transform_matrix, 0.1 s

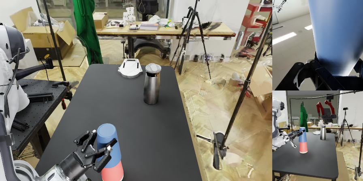R 598 -246 245, 62 71 34, -76 65 2, 63. Camera 744 -618 717, -12 79 -60, 99 15 1
matrix: 0.203 -0.761 0.616 0.598 0.268 0.648 0.713 -0.246 -0.942 0.021 0.336 0.245; gripper: 0.063

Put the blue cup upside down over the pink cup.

matrix: 0.211 -0.766 0.607 0.601 0.274 0.643 0.715 -0.249 -0.938 0.015 0.346 0.191; gripper: 0.023
